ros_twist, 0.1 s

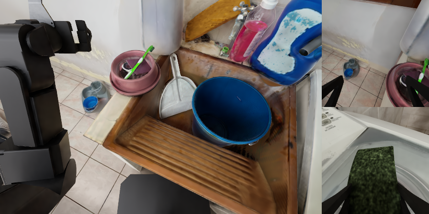R 208 -810 329, 14 -82 -55, -99 -10 -11, 65. L 583 272 500, 88 0 -48, 0 -100 -1, 100. Base. Camera 216 24 742, 49 0 -87, 0 -100 0

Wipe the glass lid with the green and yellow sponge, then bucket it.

right_twist: {linear: {x: -0.015, y: -0.031, z: -0.002}, angular: {x: 0.01, y: -0.03, z: -0.09}}
right_gripper: {position: 0.038}
left_twist: {linear: {x: 0.000, y: 0.000, z: 0.000}, angular: {x: 0.00, y: 0.00, z: 0.00}}
left_gripper: {position: 0.099}
cmd_vel: {linear: {x: 0.000, y: 0.000}, angular: {z: 0.00}}
